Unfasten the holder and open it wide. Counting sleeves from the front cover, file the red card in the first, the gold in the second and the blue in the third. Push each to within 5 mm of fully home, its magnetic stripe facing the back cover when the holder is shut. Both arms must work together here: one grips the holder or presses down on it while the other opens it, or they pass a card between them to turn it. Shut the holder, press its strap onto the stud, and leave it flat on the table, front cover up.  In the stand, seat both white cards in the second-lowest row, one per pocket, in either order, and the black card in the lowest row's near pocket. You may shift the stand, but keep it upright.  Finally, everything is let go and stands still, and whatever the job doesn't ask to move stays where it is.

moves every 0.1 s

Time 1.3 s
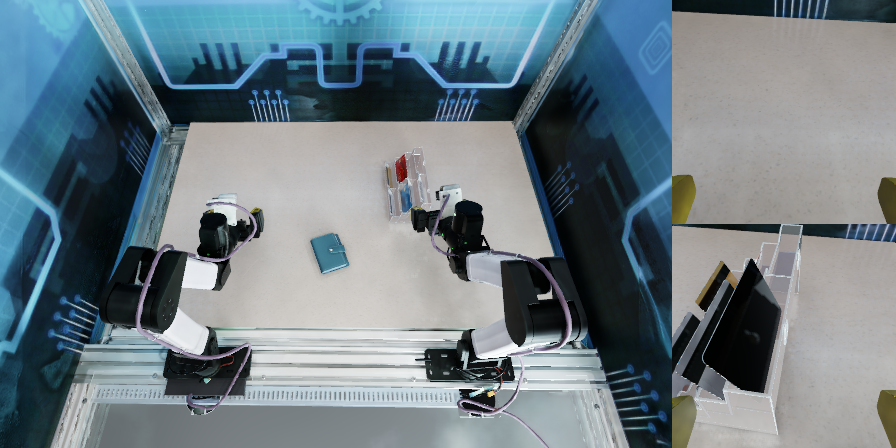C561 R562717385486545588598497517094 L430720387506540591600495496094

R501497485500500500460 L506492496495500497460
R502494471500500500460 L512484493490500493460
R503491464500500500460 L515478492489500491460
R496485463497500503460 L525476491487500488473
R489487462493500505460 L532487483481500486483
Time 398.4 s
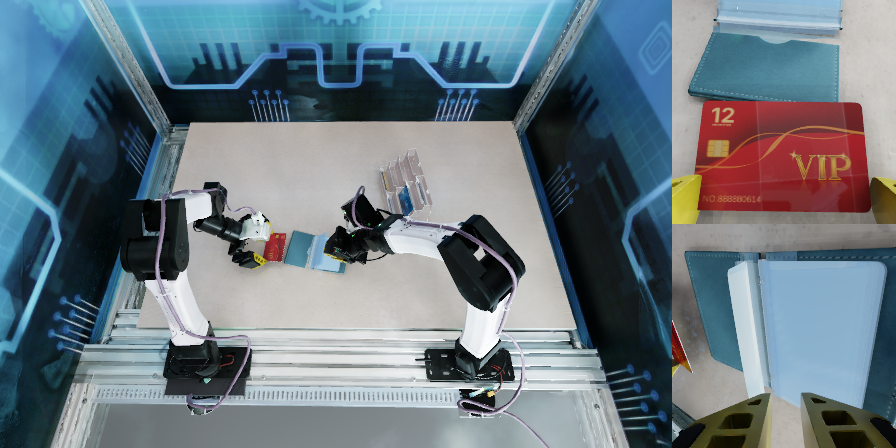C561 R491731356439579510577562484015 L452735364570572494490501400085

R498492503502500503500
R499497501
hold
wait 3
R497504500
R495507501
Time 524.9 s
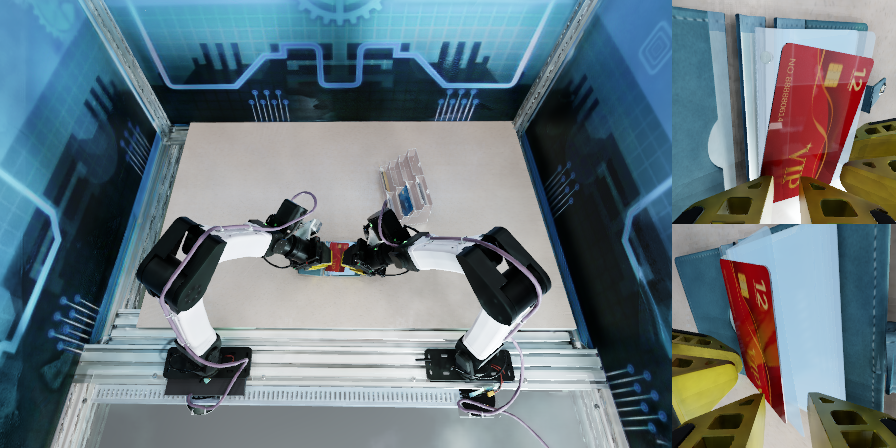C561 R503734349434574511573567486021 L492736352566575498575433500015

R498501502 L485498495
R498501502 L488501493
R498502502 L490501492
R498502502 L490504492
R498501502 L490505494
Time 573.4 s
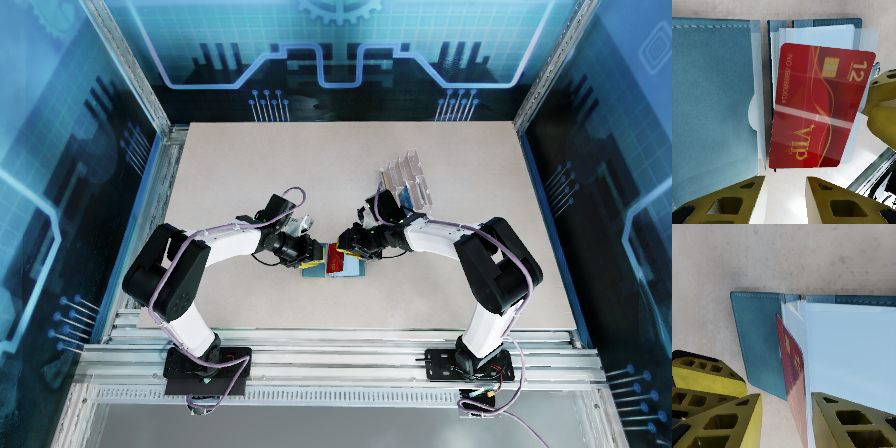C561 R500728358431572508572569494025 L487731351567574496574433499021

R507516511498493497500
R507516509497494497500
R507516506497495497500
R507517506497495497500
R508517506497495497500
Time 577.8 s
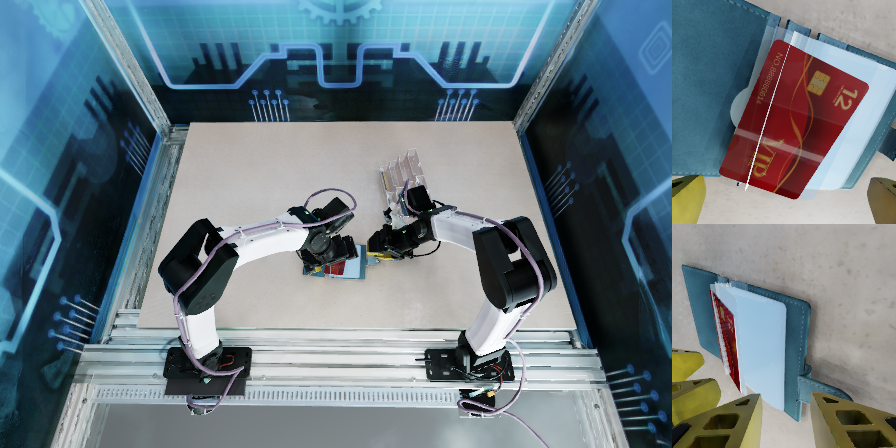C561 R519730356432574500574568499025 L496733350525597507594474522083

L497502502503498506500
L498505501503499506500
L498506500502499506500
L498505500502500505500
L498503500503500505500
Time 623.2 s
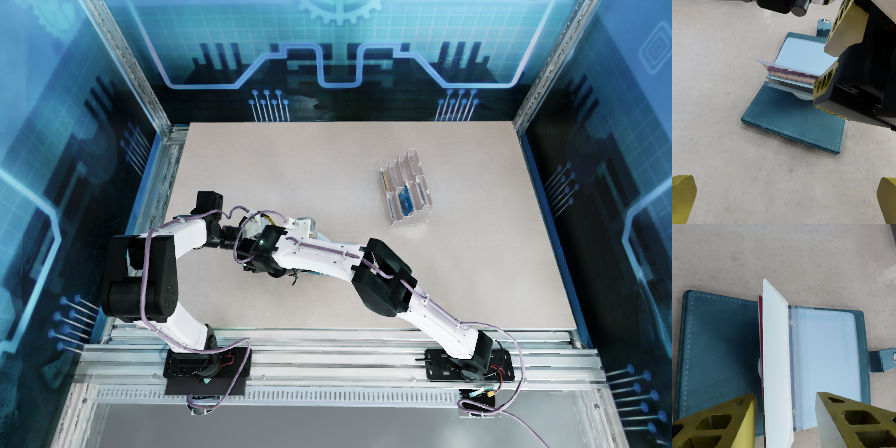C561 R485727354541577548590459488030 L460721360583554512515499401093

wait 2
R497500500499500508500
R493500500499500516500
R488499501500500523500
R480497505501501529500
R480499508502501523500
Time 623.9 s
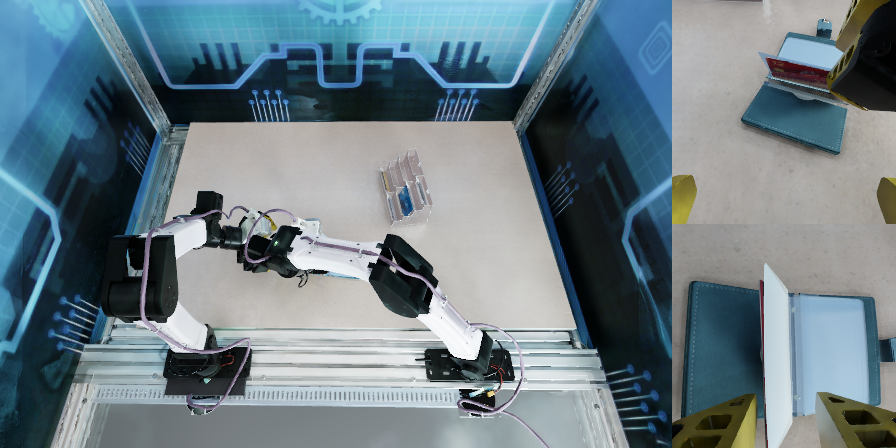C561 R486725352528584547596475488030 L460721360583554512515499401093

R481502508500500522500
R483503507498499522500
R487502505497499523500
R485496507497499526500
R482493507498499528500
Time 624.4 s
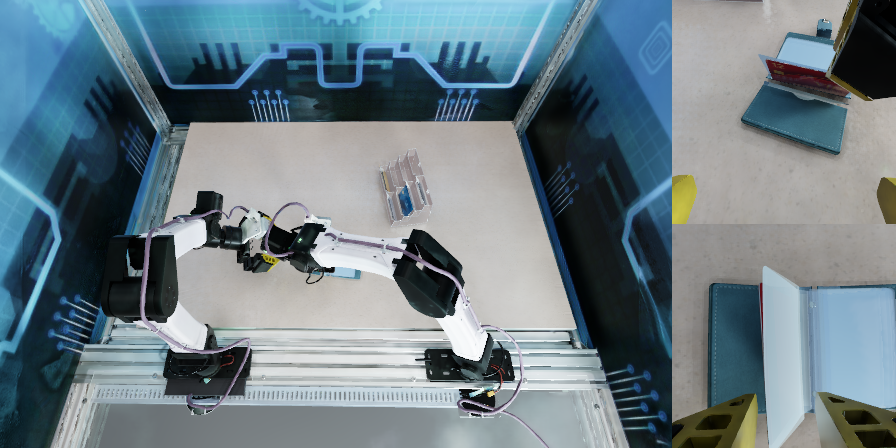C561 R486725352508590544599498487030 L460721360583554512515499401093

R481494506498498528500
R480495506497498528500
R479494507497498529500
R479495508499498523500
R479494508501498516500
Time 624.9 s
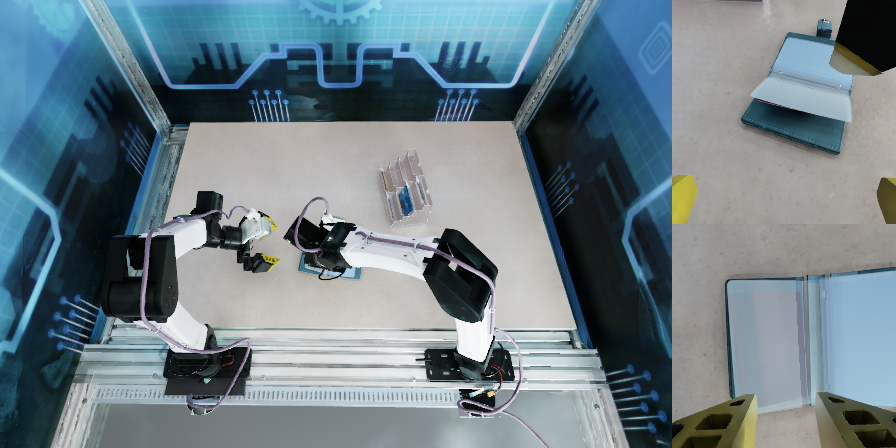C561 R486724352486591539597522485030 L460721360583554512515499401093

R478495508502498511500
R482496506502498508500
R485497506502498506500
R487498505501498505500
R489499505501498504500
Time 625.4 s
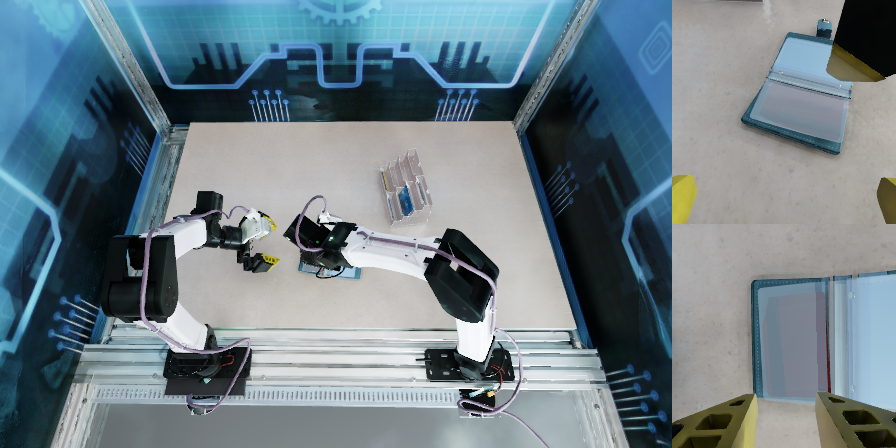C561 R483723353479589540595528487030 L460721360583554512515499401093

R492500504501499503500
R495500504
R498501503
R500502502
R501503501
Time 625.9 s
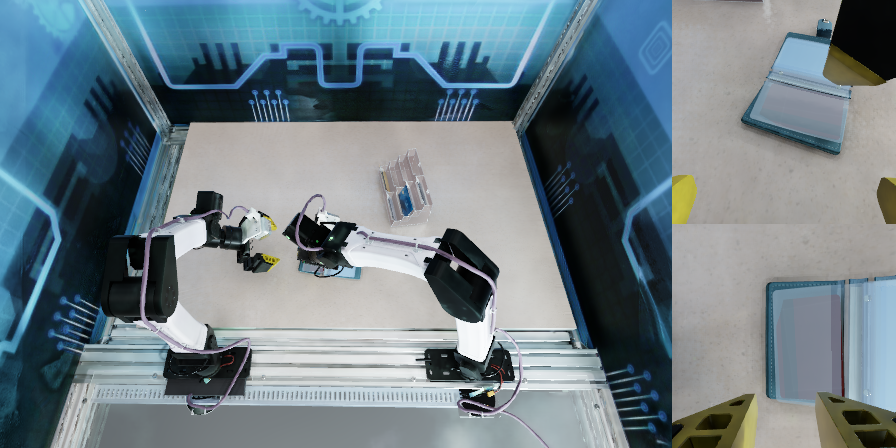C561 R481722353477588541594531488030 L460721360583554512515499401093

R501503501
R500502501
R500503500
R500503500
R500502500
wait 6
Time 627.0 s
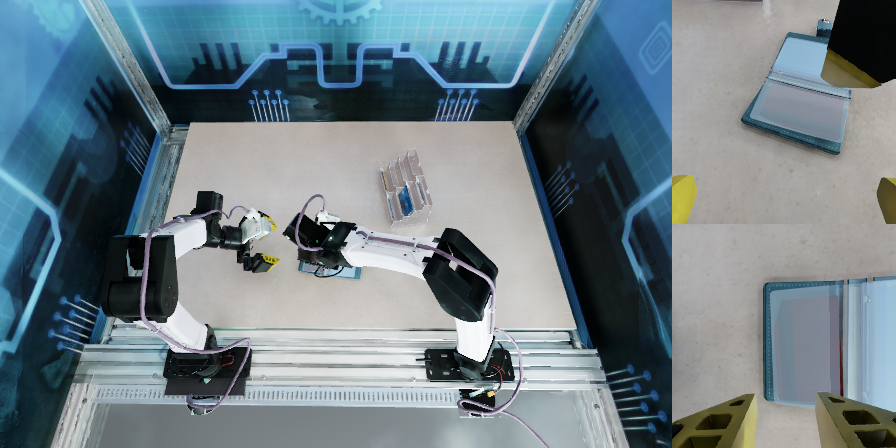C561 R481723354477589540595530488030 L460721360583554512515499401093

R510495499500500500485
R520492497500500500485
R530483502500499495492
R538473506501497491500
R539463510501496488500
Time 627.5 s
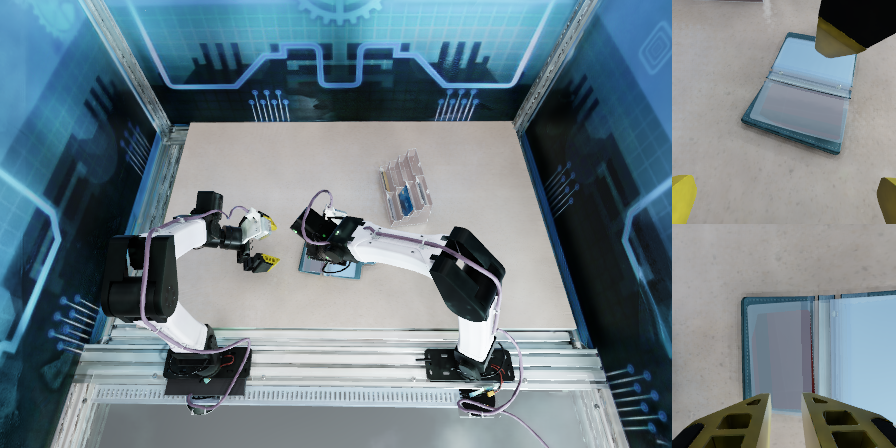C561 R488721356482590540596525487016 L460721360583554512515499401093

R530467506501496490500
R527471513502496489500
R531477519502495486500
R535478529502495483500
R530485523502497485500
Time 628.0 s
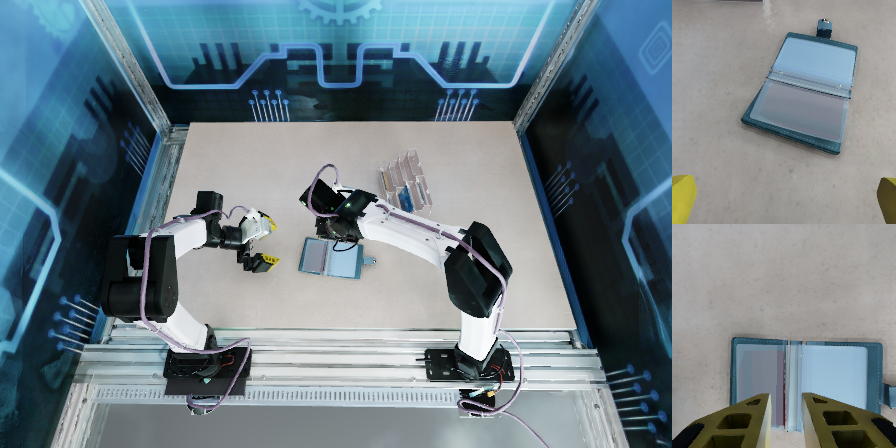C561 R495710366488590542598517491016 L460721360583554512515499401093

R529497523500496483500 L507499500500501499500
R529505523499495481500 L514498499500502499500
R530505531499495479500 L519498499500503499500
R527502525500496483500 L517498498
R526501525500496483500 L517498499500502499500
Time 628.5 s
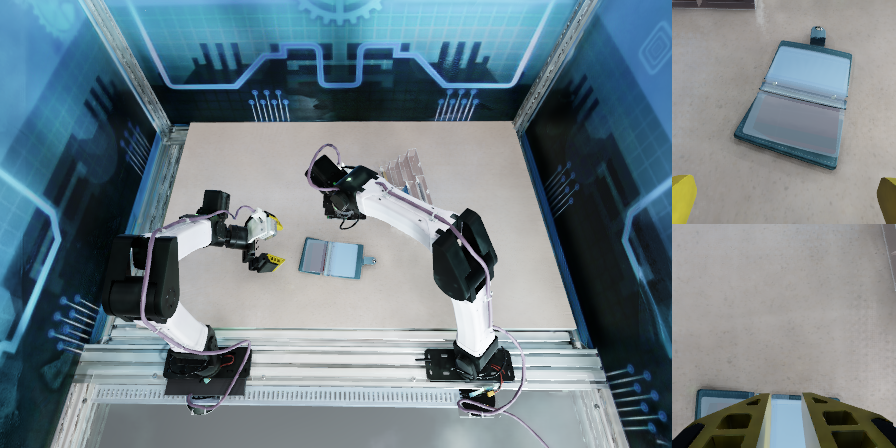C561 R502710378501590543600501495016 L464721360584554510513499401093

R525502526499495482500 L518498500500502499500
R526504533499495480500 L522498499
R525506525499496483500 L517499499
R528507523499496482500 L517499500500501499500
R527507524498496481500 L517500499500501500500
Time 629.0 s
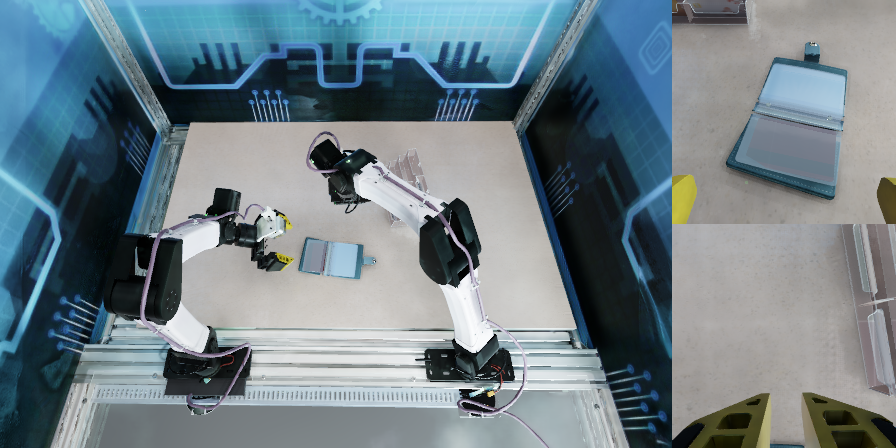C561 R507711391513589543599486499016 L471719359585552507509499400093

R527507533499495481500 L521500498500502500500
R524507524499497483500 L516501498
R528510521498497482500 L516502500500501500500
R528510523498496481500 L517502501
R527511528499495481500 L520502500500502501500
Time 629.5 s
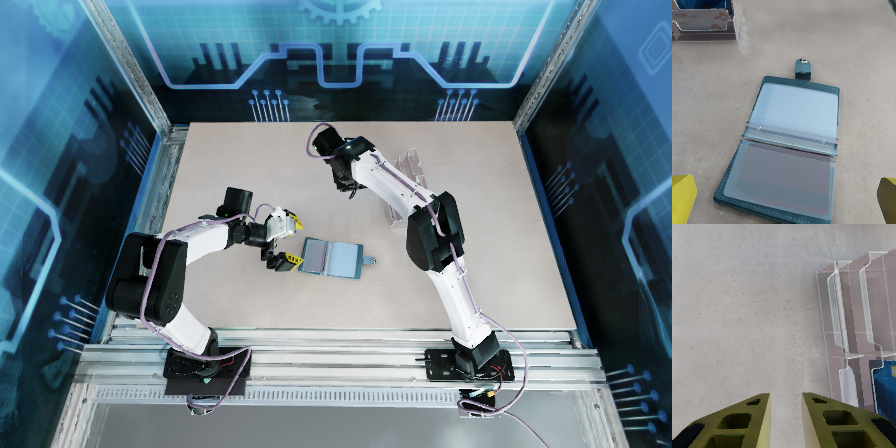C561 R513714404523586546596472503016 L477718358586550504505499400093

R527511522499497483500 L516503501
R527512515498497484500 L509504503
R524510511498497485500 L505504505
R520509510499497487500 L503505505
R519509509499498488500 L503505505
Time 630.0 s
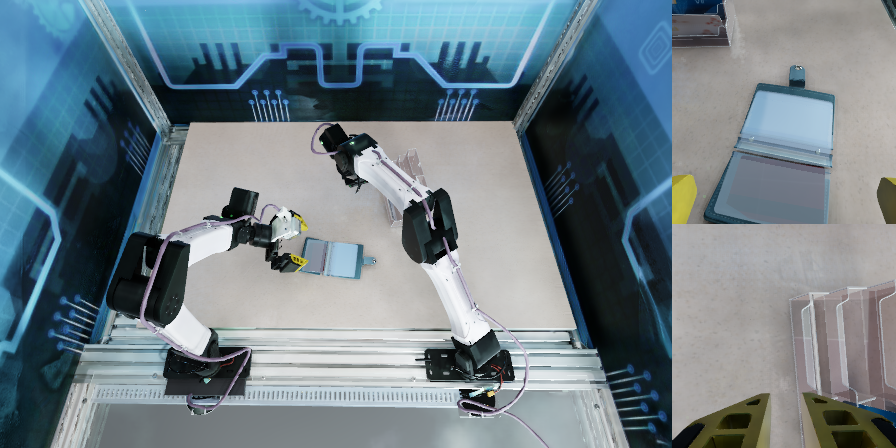C561 R520719412533583546591460507016 L480718357586550503504498400093

R518508507499499489500 L503505505
R515506508500499491500 L503505505
R513505507501500492500 L503504504
R512504507501500493500 L502503503
R511504508502500493500 L502500503
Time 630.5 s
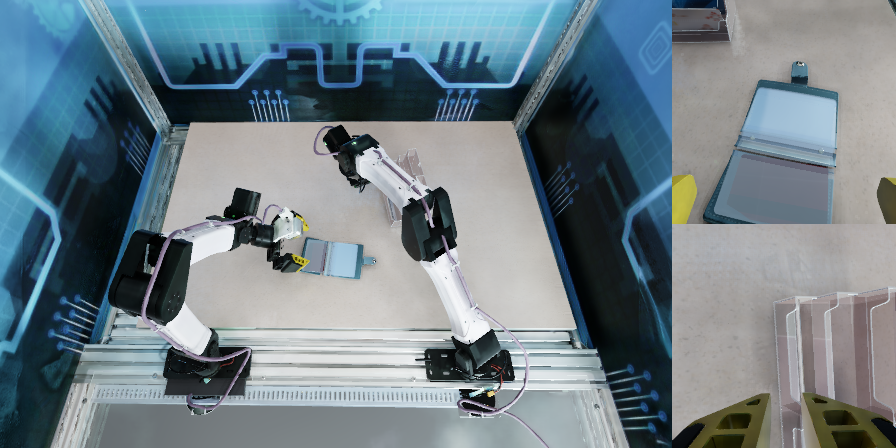C561 R524721414538581545588454509016 L480719358586552503505498400093

R511504509502500493500 L501499503
R509503508502500494500
R507502506501500495500
R506500504501500496500
R505500502501501497500
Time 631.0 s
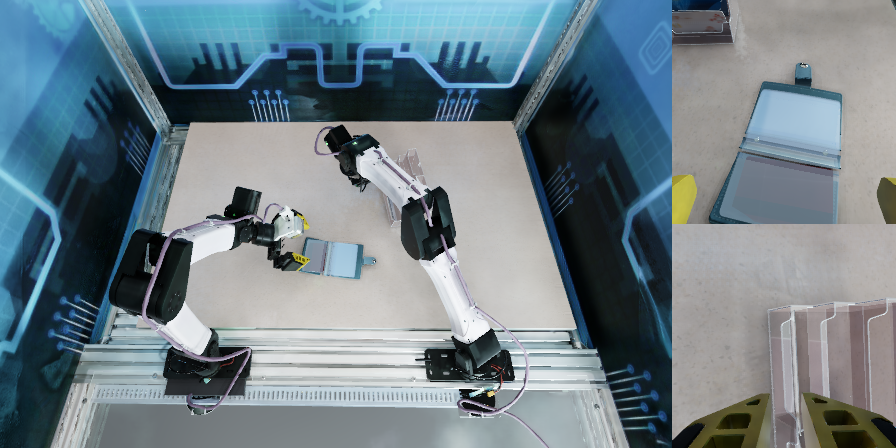C561 R525722415539580546587452510016 L481719359586552504505499400093

R505500501501501497500
R505500501501501497500
R505501501501501497500
R504501501
R503502500
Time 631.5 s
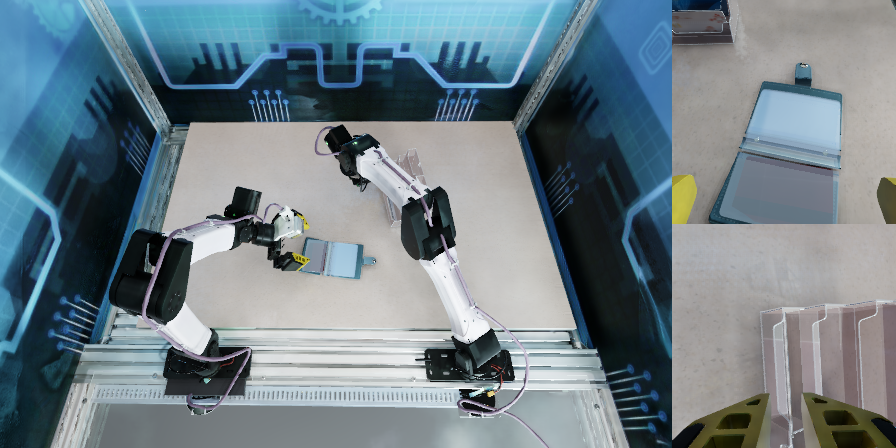C561 R526722416541578547586449508016 L481719359586552504505499400093

R501503500
R500502499
R500502499
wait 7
R500502499
hold
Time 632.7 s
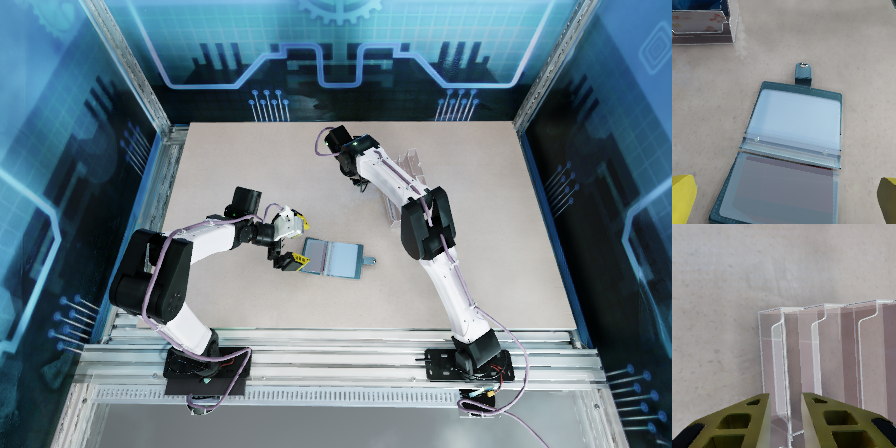C561 R526722416542578547585449508016 L481719359586552504505499400093

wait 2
R503504501
R506508503498499499500
R509510504498499499500
R510509506498499499500
R507509505
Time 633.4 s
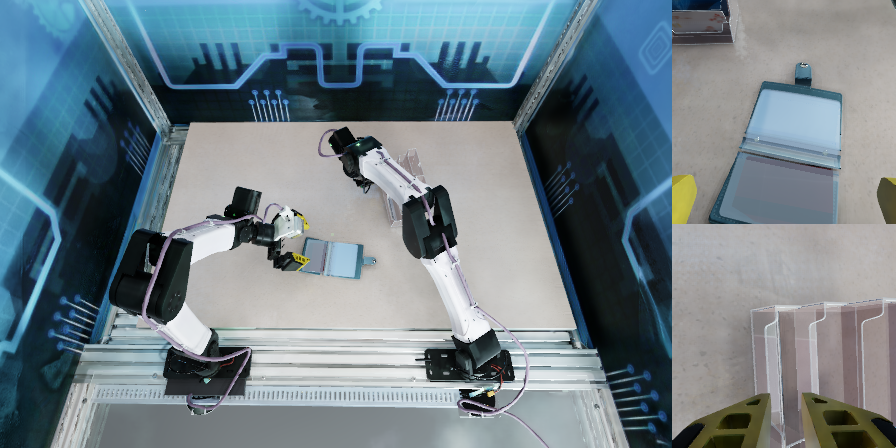C561 R529725417543578545585447509016 L481719359586552504505499400093

R505509503
R503510502
R502511501
R503507502
R503505503
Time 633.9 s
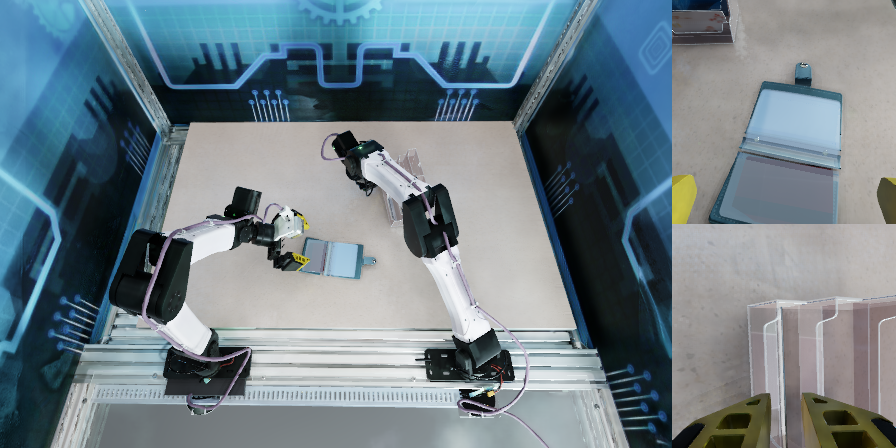C561 R531730417544578544584446511016 L481719359586552504505499400093

R503505503
R501500504
R499496504
R498494503
R498494502
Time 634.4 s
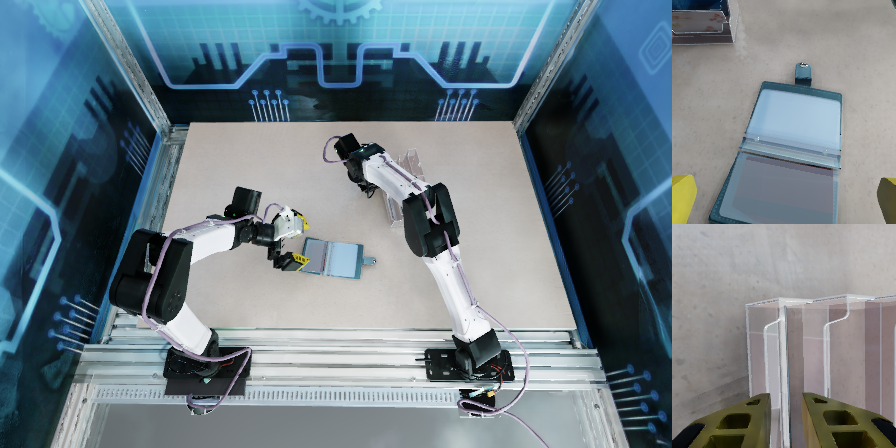C561 R532732417545578544584446511016 L481719359586552504505499400093

R498494501
R498492502
R498493502
R498493502
R498493502
R498492502
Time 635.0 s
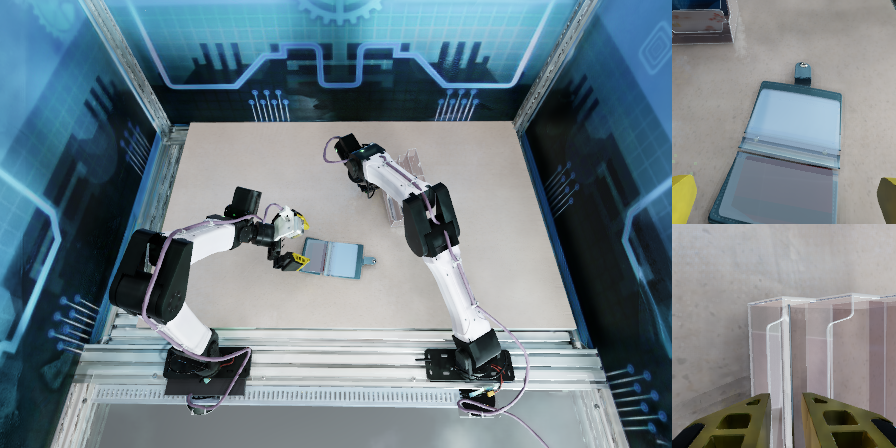C561 R532732417544579544584447511016 L481719359585552504505499400093

R498492502
R499492502
R499492502
R499492502
R499492502
R499493502
R499493502
R500494501
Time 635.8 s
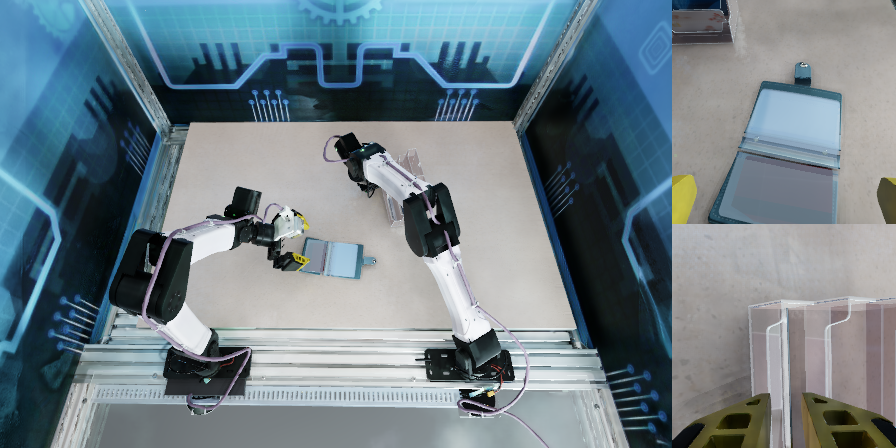C561 R532731417543579544584447511016 L481719359585552504505499400093

R500496500
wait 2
R501503499
R501503499
R501503499
R500503499
R501503499
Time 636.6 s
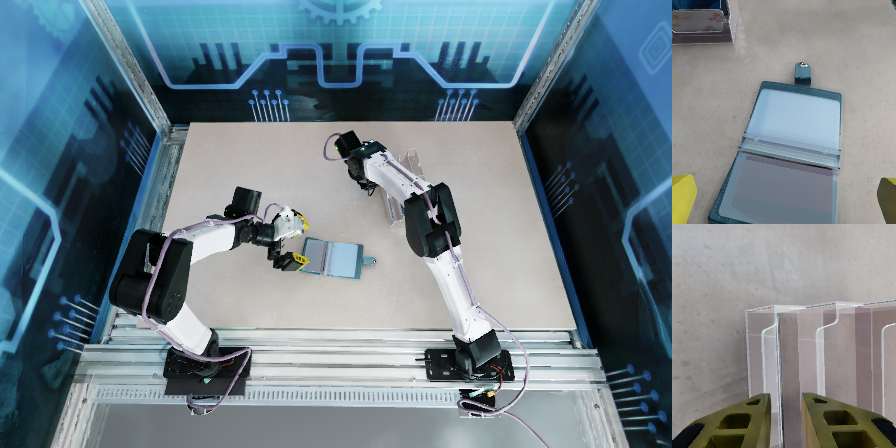C561 R532730418543578545585448511016 L481719359585552504505499400093

R501502499499500499485
R501502499499500499485
R500502499499500499495
hold
hold
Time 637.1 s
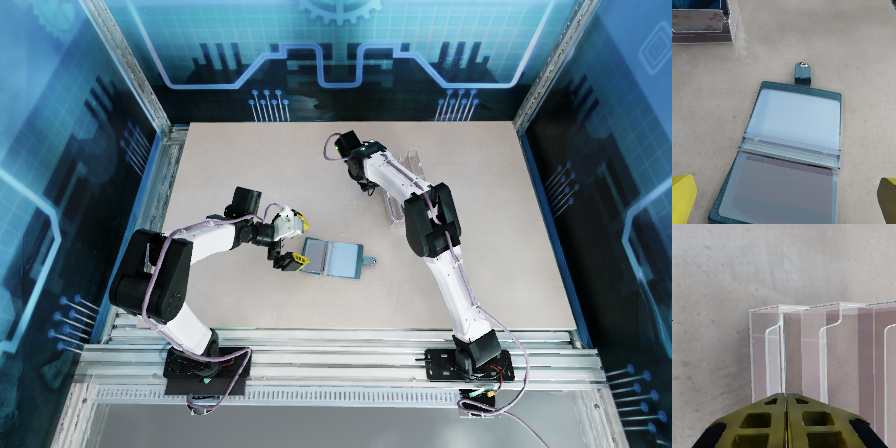C561 R532730418543578545585448510000 L481719359585552504505499400093

hold
hold
R501503499
R501504499
R501504499
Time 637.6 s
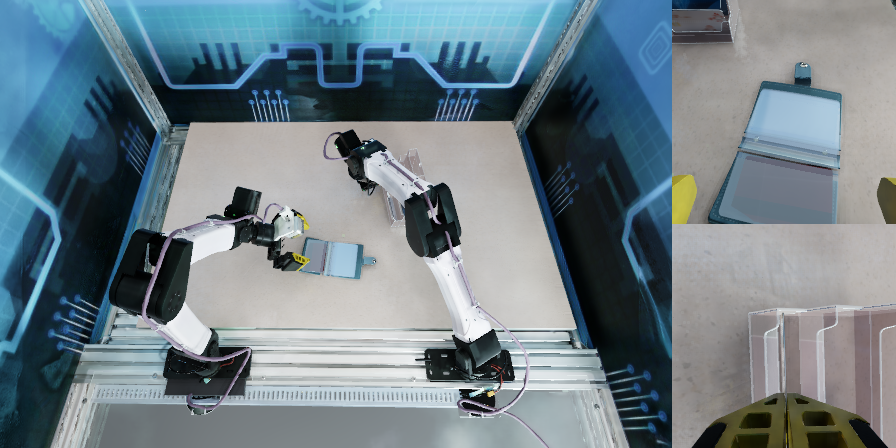C561 R532729418542578546585448510000 L481719359585552504505499400093

R501504499
R500504499
R500504499
R500504499
R500503500
R500503500
R500503500
R501504499
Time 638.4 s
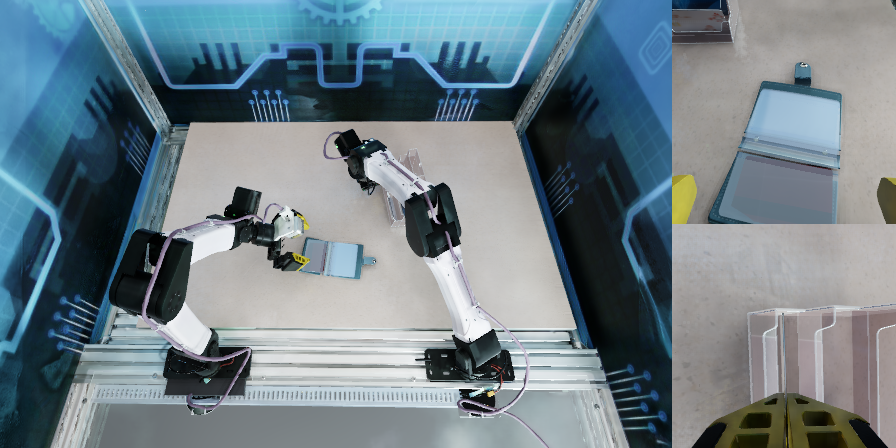C561 R532729418543578546585448510000 L481719359585552504505499400093

R501504499
R501504499
R501504499
R500504499
R500502499
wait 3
R495491499
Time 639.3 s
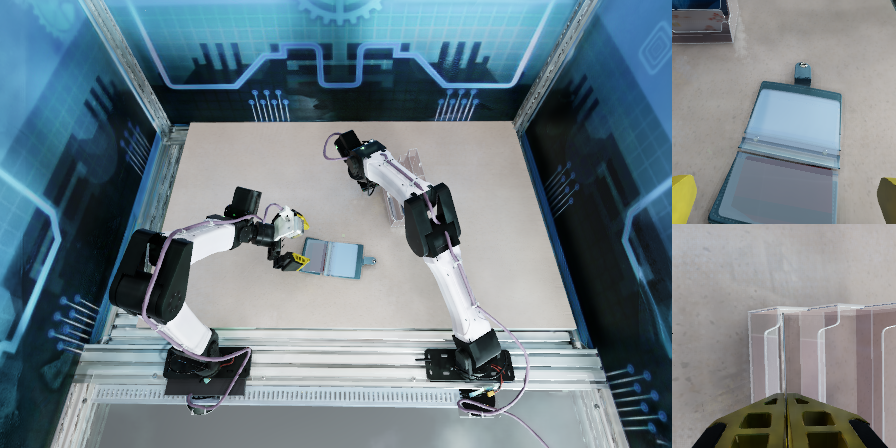C561 R532730418543578545584447511000 L481719358586552504505499400093

R490481498
R488474498501499501500
R487471496
R486473492502499501500
R485471493503499501500
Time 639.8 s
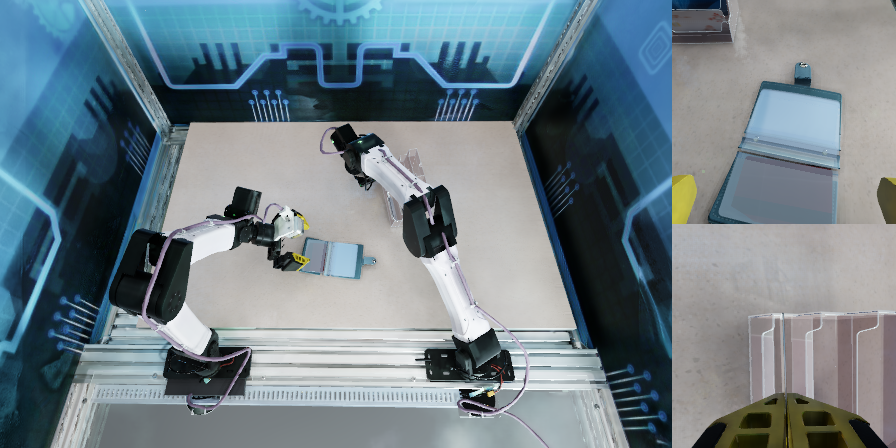C561 R529724418543578546584447512000 L481719358586552504505499400093

R484468490504499501500
R483464486503500502500
R483462480502501509500
R483460476502502517500
R484463471500502525500
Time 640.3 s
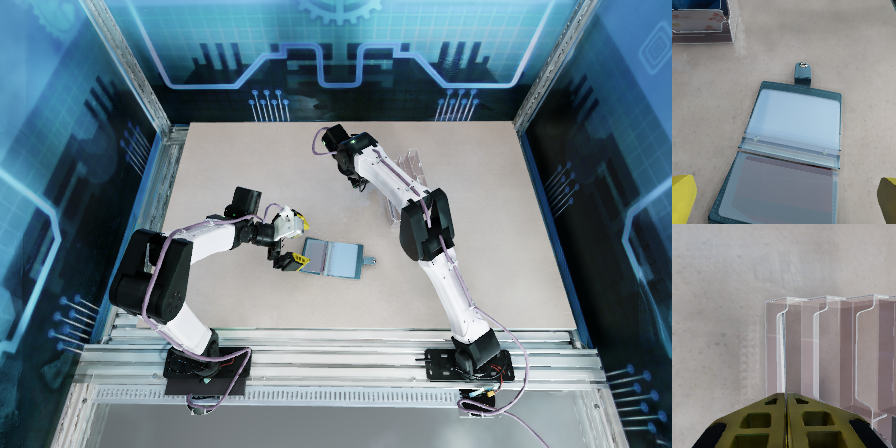C561 R525719412540580544585450514000 L481719358586552504505499400093

R483460467501502531500
R479461469502502535500
R476465472503502538500
R474472473503502539500
R474477473503502539500
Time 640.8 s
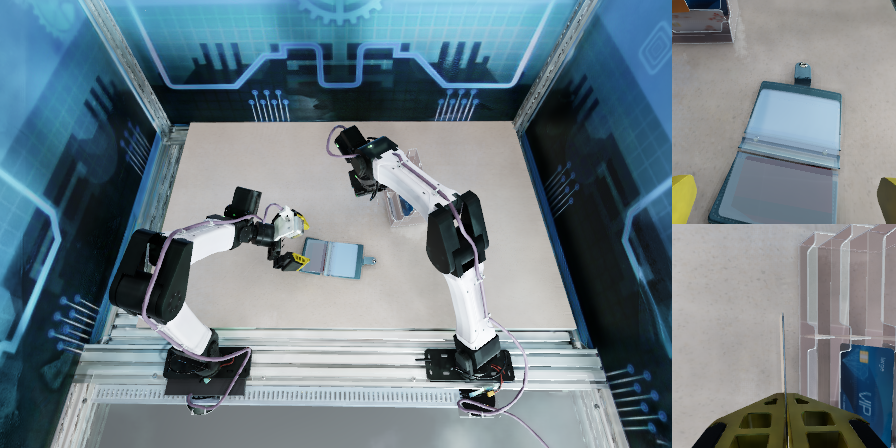C561 R522713396515591538597478514000 L481719358586552504505499400093

R475478474503502539500
R475476477503502540500
R473475478504502540500
R472475478504502541500
R471476477504502541500
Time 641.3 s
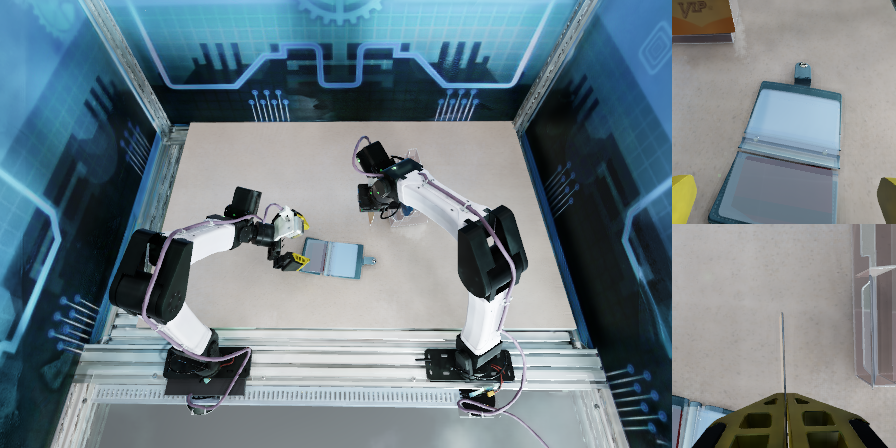C561 R519715383485593534599513509000 L481719358586552504505499400093

R471476477504501541500
R470475479504501541500
R469474479505501541500
R467473480505500542500
R467473480505500542500
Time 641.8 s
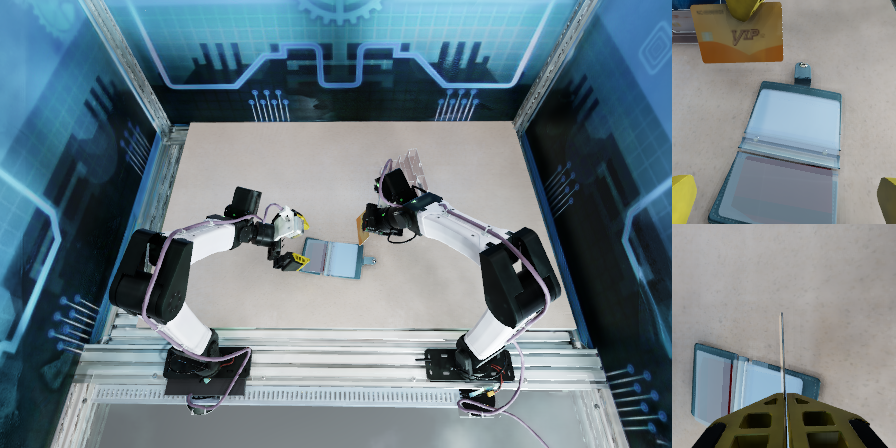C561 R515719370456584533589546502000 L481719358586552504505499400093

R466472482505500542500
R465471483506500542500
R463470484507499542500
R460468485507498543500
R465462494509498535500
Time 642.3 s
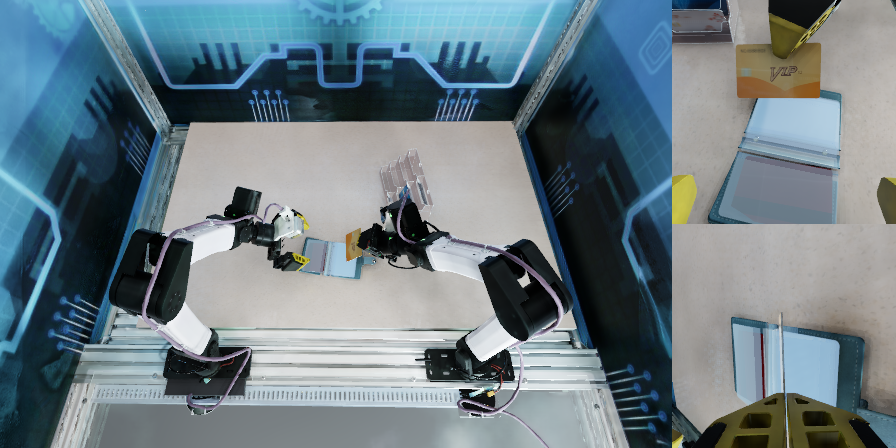C561 R510725360432565534568573493000 L481719358586552504505499400093

R463460496510496533500
R464463497509496531500
R467473492507496529500
R474477491505495523500
R475472495506495522500
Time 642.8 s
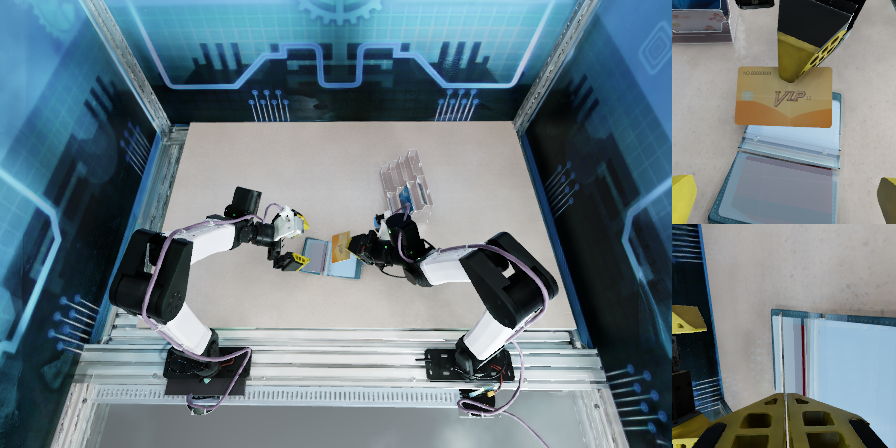C561 R502724359421548537549587493000 L481719358586552504505499400093

R477468498508495521500
R477472496507495520500
R480476493506494518500
R480476492506494518500
R481475492506494518500
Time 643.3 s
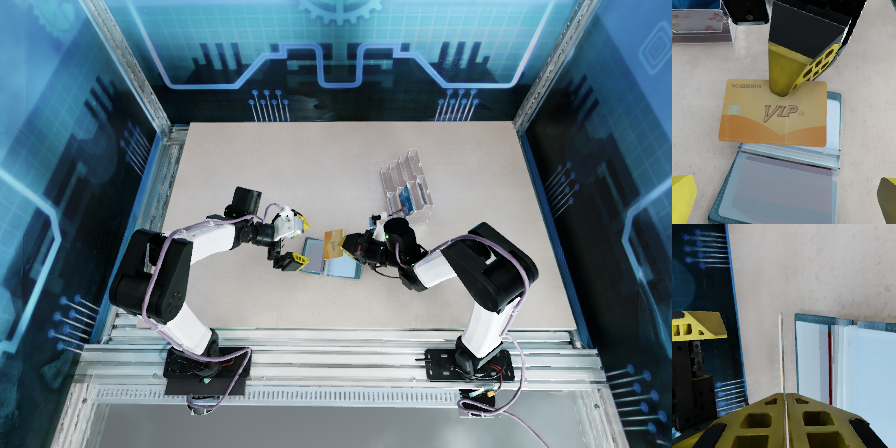C561 R498724360416537539538592493000 L481719358586552504505499400093

R482474492506494517500
R486473492507494514500
R488472492507494512500
R490474491507494510500
R491477490506493509500
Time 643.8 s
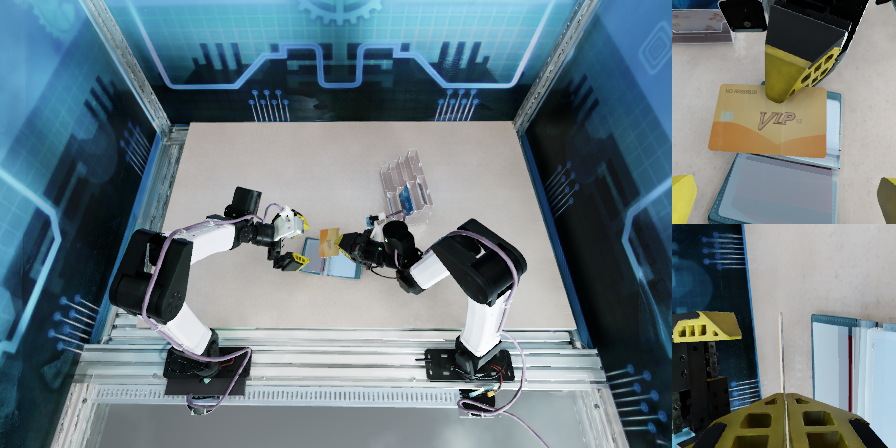C561 R495723361414531540531595494000 L481719358586552504505499400093

R492480490505493508500
R493481490505494507500
R494483491505494506500
R495485494504496505500
R497487498504498504500
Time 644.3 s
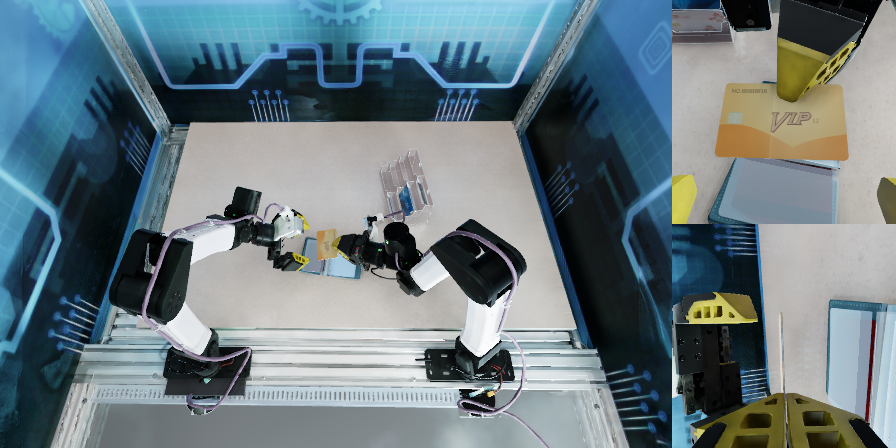C561 R494720358410526536527596498000 L481719358586552504505499400093

R498490500503499503500
R500493501
R500496501
R501498501
R501498501
R501498501
R501498501 L505500500
L509499501
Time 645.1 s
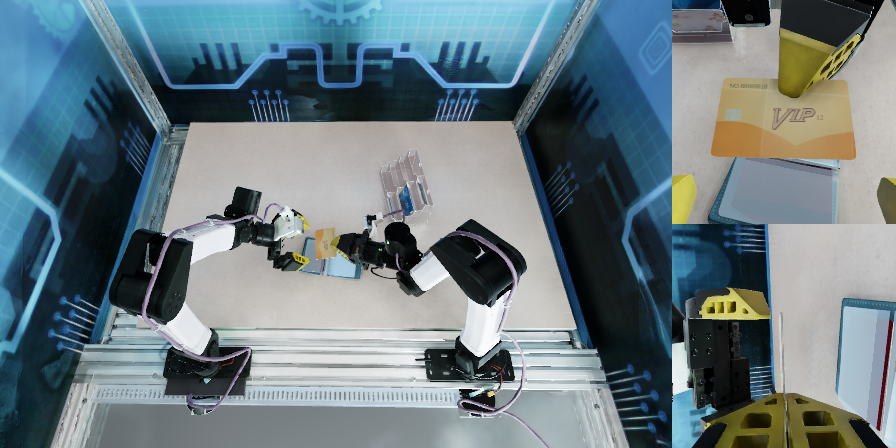C561 R493719358409523536525597500000 L481719358586552503505498400093

L512499501500501501500
L511499503
L510498506
R501502501 L510496509503499502500
R501502501 L512495511504499502500
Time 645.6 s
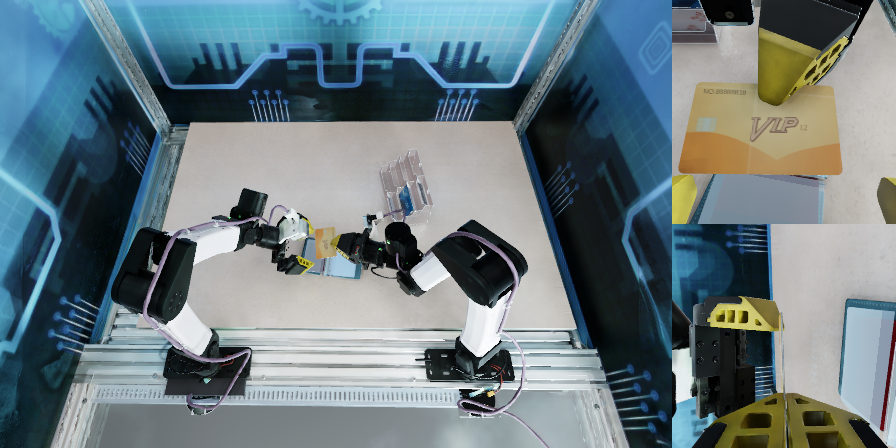C561 R493718358409523536524597500000 L484720356585552499502495400093

L513494512505498502500
L512494513505498502500
L510493513505499501500
L509492512506499500500
R498499500 L508492511506500500500
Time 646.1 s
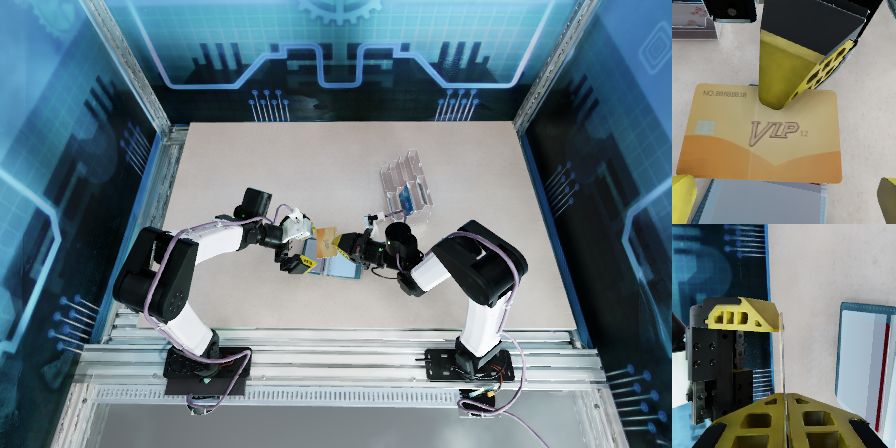C561 R494718358410523537525597500000 L485720356584554500504494400093

R498499499 L508492511506500500500
R498499499 L508492511506500500500
R498499499 L507492510505500499500
R497499498 L506493508505500498500
R497499497 L503495505504500499500
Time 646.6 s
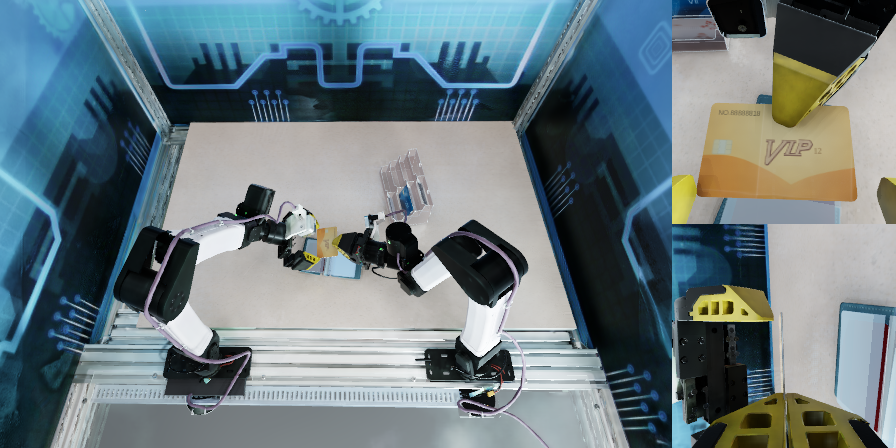C561 R494718358410523536525597500000 L487718359584554502503500400093

R497499499
R499499501 L497502500
R500500503 L496503500
R500500504 L496503500
R500500504 L497503499
R500500503 L497502499
R500500503 L497502499
